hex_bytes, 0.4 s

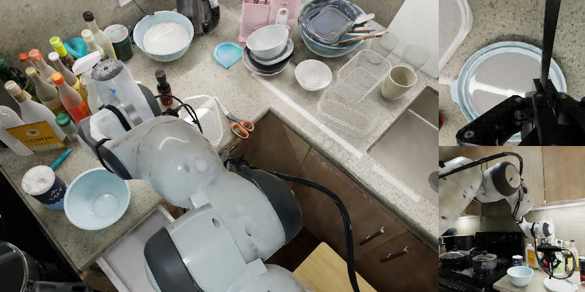R -216 901 481, 6 100 1, -63 5 -78, 8. Camera 1000, 0 88 47, 100 0 0

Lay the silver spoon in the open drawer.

BD3AC885E8848ACE62FFF
